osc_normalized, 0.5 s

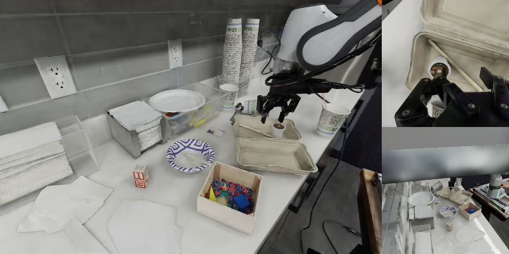R 450 -143 87, 3 -2 -100, 78 62 1, 64. Camera 388 501 432, 45 -71 -54, -84 -54 0

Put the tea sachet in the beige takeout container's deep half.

[0.408, 0.125, 0.006, -0.006, 0.001, 0.523, -0.46]
